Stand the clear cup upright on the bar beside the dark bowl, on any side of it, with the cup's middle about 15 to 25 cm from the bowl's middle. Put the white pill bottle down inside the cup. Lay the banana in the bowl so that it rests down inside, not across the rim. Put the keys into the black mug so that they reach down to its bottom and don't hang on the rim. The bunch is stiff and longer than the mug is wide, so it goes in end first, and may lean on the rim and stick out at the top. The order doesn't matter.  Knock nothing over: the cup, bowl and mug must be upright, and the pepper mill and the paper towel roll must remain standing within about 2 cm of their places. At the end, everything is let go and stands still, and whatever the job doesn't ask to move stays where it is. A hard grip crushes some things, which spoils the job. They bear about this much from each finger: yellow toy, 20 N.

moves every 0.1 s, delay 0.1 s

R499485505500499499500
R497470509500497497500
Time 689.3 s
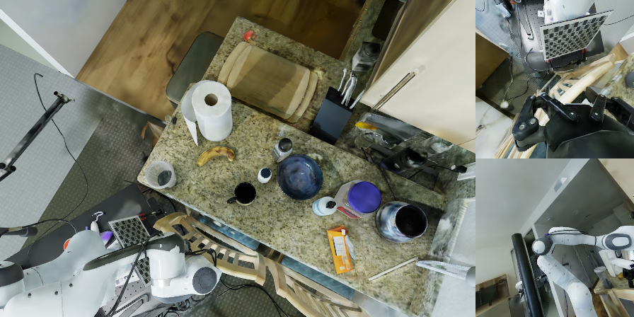C578 R453800225470595507475485596087e360695205

R491454529500495494460
R484442546499492492460
R476440564499492490460
R471443573499491489463
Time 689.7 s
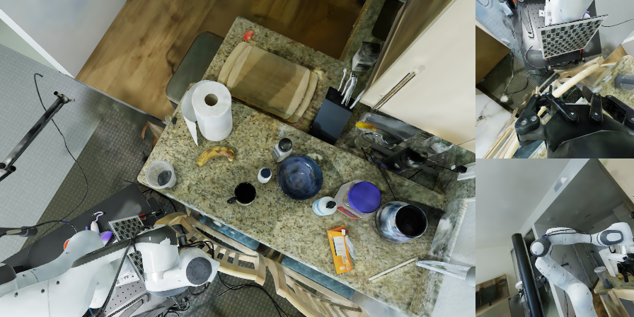C578 R451788235475597504467487593065e354697203

R469450576500492488473
R468455576500492489483
R469461576500492490493
R469465578500492490500
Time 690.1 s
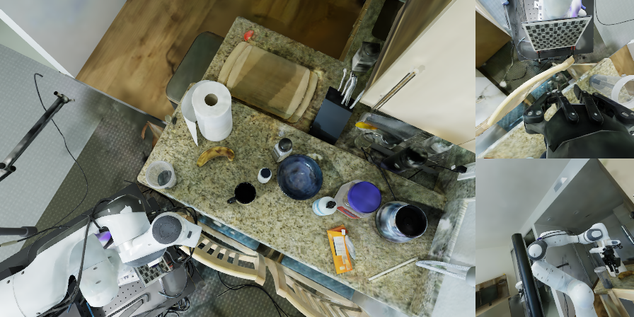C578 R443774259488599502455493589037e347701199

R471473578499492491500
R473479578499493491500
R481492563500494493500
R488504548500496495500
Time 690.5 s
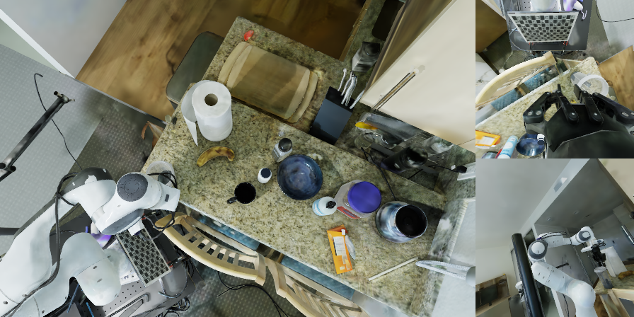C578 R433767281499600500446500584037e346701199

R496507528
R500506515
R502502508
R501499506
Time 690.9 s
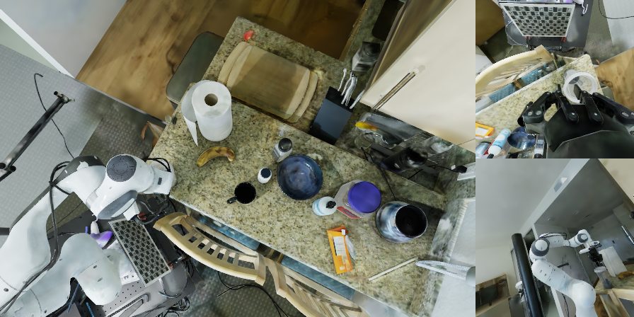C578 R432770286501600499444502583037e348700200

R500498506
R500498505
R500498505
R501498503
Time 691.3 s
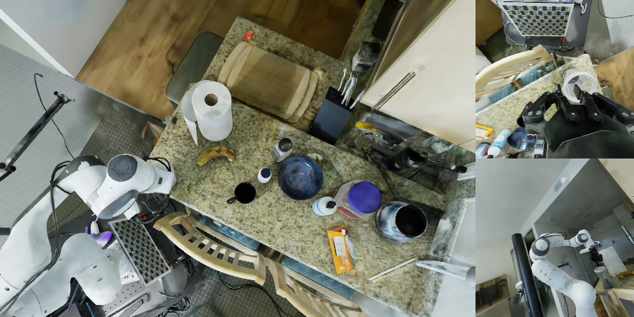C578 R432770287501600500444501583037e348700201

R501499502
hold
hold
hold
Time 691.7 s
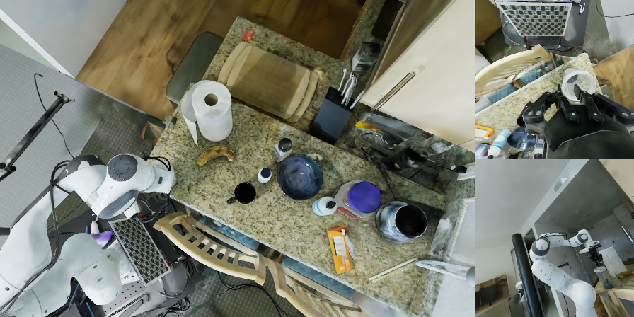C578 R432769288500600500445500583037e348699201

hold
hold
hold
R506508503
R512516508
